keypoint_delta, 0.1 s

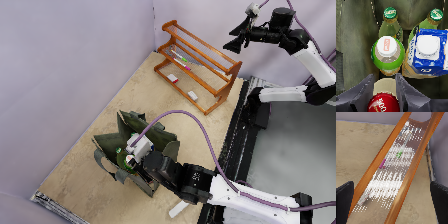R 274 476 719, -88 17 45, 43 -11 89, 90. L -101 610 200, -71 49 51, 58 0 82, 25. Camera 874, 0 83 56, 100 0 0

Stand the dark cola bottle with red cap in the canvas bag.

R500500500500500500500500500 L502511499485501479514501520
